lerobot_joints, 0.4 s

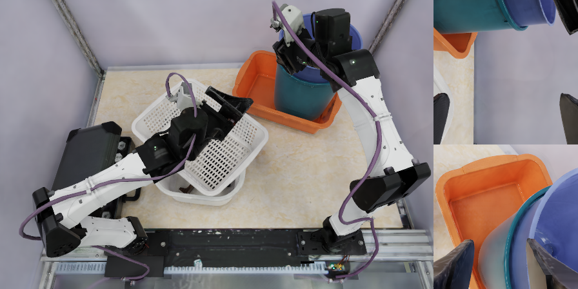R joints 19 93 114 -47 -12 -30, 429 -147 395, 75 48 -45, 64 -68 35, 37. L joints -57 70 68 -10 -26 -75, 267 -19 364, 84 -50 -20, -1 -39 92, 83. Camera -164 14 968, 48 3 -88, 0 -100 -4
{"right_j1.pos": 18.8, "right_j2.pos": 93.4, "right_j3.pos": 113.9, "right_j4.pos": -46.7, "right_j5.pos": -12.2, "right_j6.pos": -30.4, "right_grip.pos": 43, "left_j1.pos": -57.3, "left_j2.pos": 70.5, "left_j3.pos": 67.7, "left_j4.pos": -9.7, "left_j5.pos": -25.7, "left_j6.pos": -75.2, "left_grip.pos": 96}

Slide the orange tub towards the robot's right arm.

{"right_j1.pos": 21.9, "right_j2.pos": 83.0, "right_j3.pos": 99.2, "right_j4.pos": -47.8, "right_j5.pos": -5.0, "right_j6.pos": -37.1, "right_grip.pos": 43, "left_j1.pos": -57.3, "left_j2.pos": 70.5, "left_j3.pos": 67.7, "left_j4.pos": -9.7, "left_j5.pos": -25.7, "left_j6.pos": -75.2, "left_grip.pos": 97}
